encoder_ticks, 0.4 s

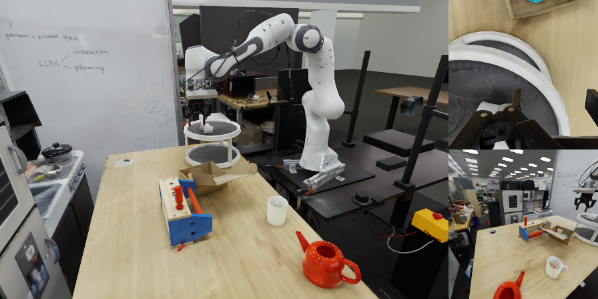R joints -9 10 -8 -107 0 119 78, 585 -175 247, 1 -3 -100, 100 -9 1, 67. Camera 904 944 610, -35 -85 -39, -92 38 0
1950,2166,1958,826,2043,3407,2933,67

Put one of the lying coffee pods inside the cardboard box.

1882,2117,1901,785,2066,3386,2911,67
